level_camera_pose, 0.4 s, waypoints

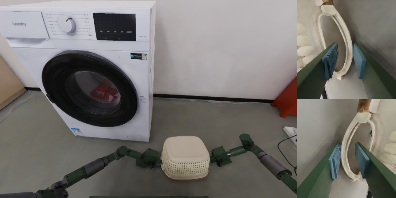R 380 868 339, -82 57 -8, -58 -81 7, 25. L 78 865 329, 82 57 -4, -57 81 -10, 27. Base. Camera 893, 0 66 75, 100 0 0
R595717335418557492442419507025 L520716332582557496443581490027 B500500500

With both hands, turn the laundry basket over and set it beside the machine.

R602716335419558492442419507026 L514715332582557497443581490025
